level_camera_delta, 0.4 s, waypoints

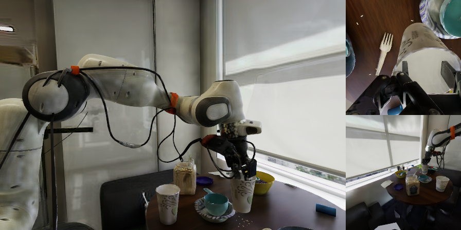R 237 266 647, 21 97 8, -34 -1 94, 52. Camera 424, 0 6 100, 100 1 0

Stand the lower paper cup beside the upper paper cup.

R438501443501499497501
